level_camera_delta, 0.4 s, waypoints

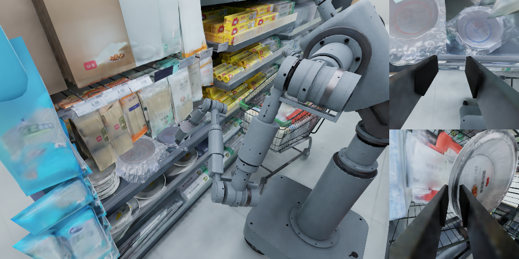R 654 678 1322, 27 87 42, 53 -50 69, 17. L -71 698 818, -38 87 32, 65 0 76, 46. Camera 850, 0 61 79, 100 0 0

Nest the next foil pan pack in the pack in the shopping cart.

R571534547501502499494 L500500500500500500499
